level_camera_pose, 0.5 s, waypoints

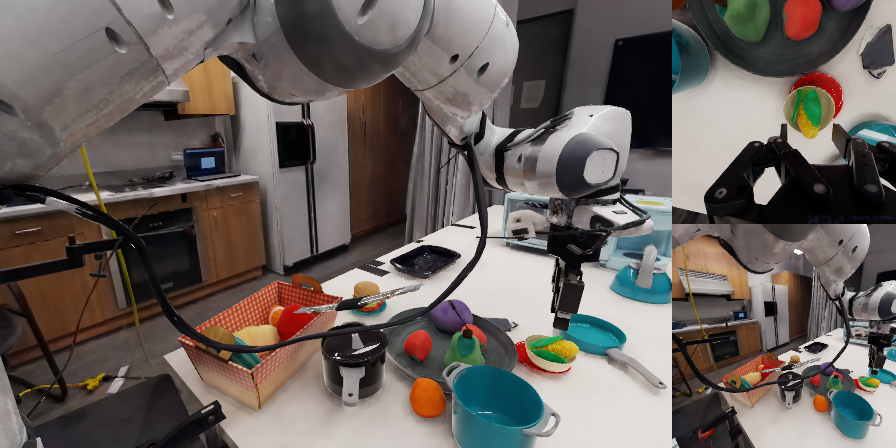R 381 323 520, -3 100 0, 47 2 88, 56. Camera 433, -1 26 96, 100 3 0
R595581380497600500547502588056

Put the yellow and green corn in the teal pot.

R597594381500600500547500588055
